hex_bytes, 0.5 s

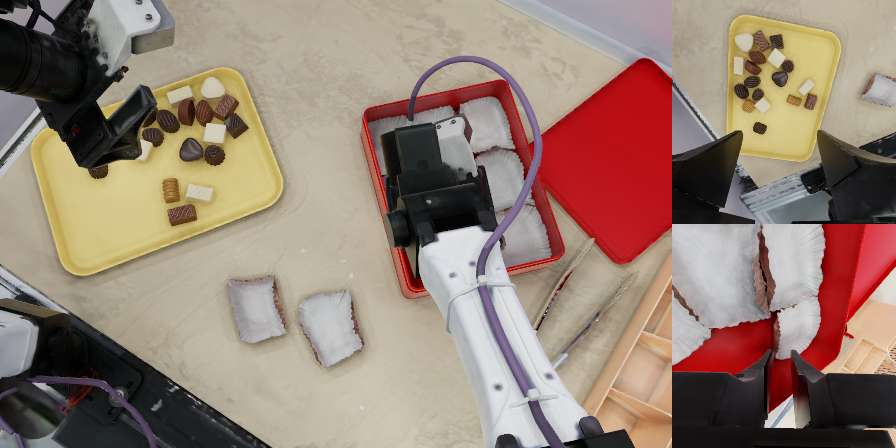R 188 704 177, 55 77 31, 80 -60 6, 19. L -238 572 280, 42 88 24, 52 -1 -85, 87. Camera 751, 0 96 27, 100 0 0

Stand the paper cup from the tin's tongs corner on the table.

7FD7FC7FE800800800C8F800800800800800800000
